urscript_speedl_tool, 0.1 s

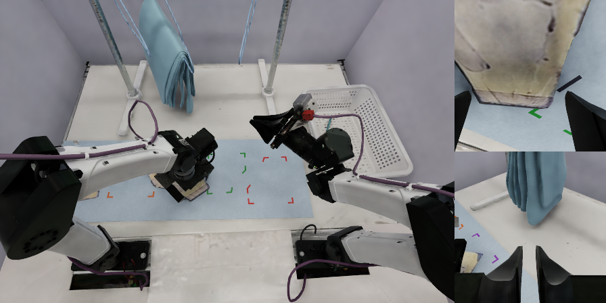R 91 481 333, -77 -13 62, 62 7 78, 12. L -89 665 210, -11 98 14, 69 -3 72, 90. Camera 692, 2 90 44, 100 -3 0

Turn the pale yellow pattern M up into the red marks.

speedl(in_tool([0.000, 0.000, 0.000, 0.00, 0.00, 0.00]), a=5) # right
rq_move(220) # right
speedl(in_tool([0.000, 0.000, 0.000, 0.00, 0.00, 0.00]), a=5) # left
rq_move(1) # left
